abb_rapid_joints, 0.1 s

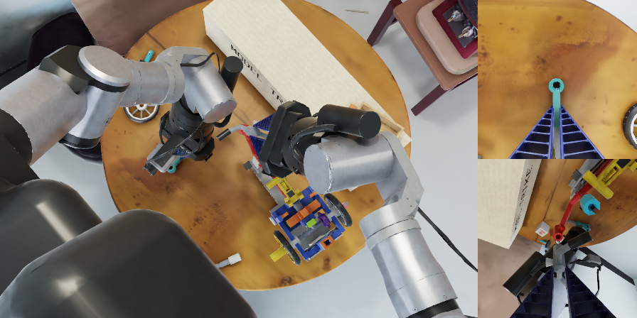R joints -72 -28 75 -80 -90 50 28, 332 103 277, -7 48 -88, -87 -45 -18, 17. L joints -43 22 -68 -32 79 62 -114, 220 210 27, -41 -6 -91, -15 99 0, 10. Camera 166 -33 1312, 11 12 -99, 74 -67 0
T_ROB_R: MoveAbsJ [-72.1,-28.4,75.2,-79.5,-89.6,49.7,28.0], vmax, fine, tool0;
T_ROB_R: g_MoveTo 17.5;
T_ROB_L: MoveAbsJ [-43.1,22.3,-68.3,-32.4,78.9,61.6,-113.7], vmax, fine, tool0;
T_ROB_L: g_MoveTo 9.5;

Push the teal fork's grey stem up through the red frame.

T_ROB_R: g_MoveTo 0.0;
T_ROB_L: MoveAbsJ [-43.2,22.2,-68.3,-32.0,79.0,61.6,-113.4], vmax, fine, tool0;
T_ROB_L: g_MoveTo 0.0;
